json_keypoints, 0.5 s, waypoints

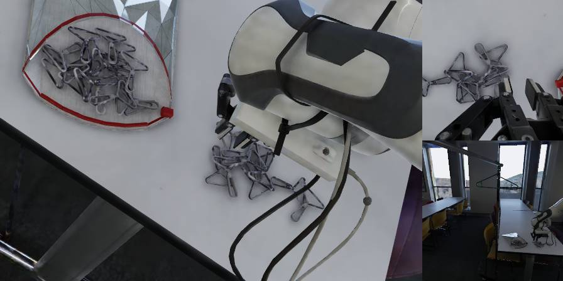R 617 -253 73, 3 -2 -100, 54 84 0, 24. Camera 302 210 696, 38 -52 -76, -22 -85 47
{"arm": {"points": [612.8, -250.2, 192.7, 604.7, -271.0, 72.8, 628.6, -234.1, 72.8]}}

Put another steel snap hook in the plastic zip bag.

{"arm": {"points": [542.9, -413.1, 192.1, 522.2, -426.9, 72.0, 564.2, -398.7, 72.2]}}
